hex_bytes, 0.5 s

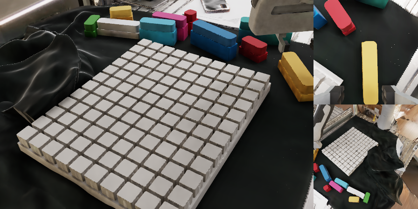R 258 327 542, 2 100 -1, 100 -2 2, 47. Camera 425, -4 65 76, 100 6 0

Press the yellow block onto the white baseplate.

81F86186C7FE7F37C7677
